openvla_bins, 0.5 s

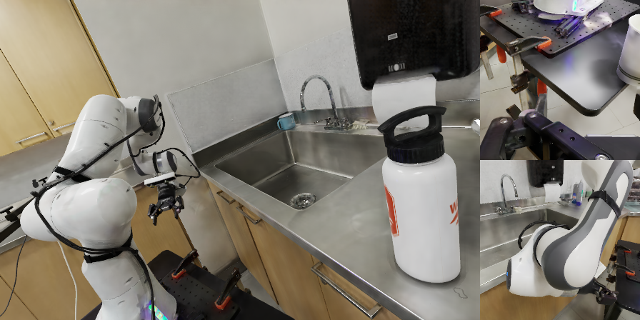R -302 250 943, 19 66 -73, -96 28 1, 88. Camera 400, -32 -90 -31

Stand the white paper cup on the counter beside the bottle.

96 134 113 130 166 141 255
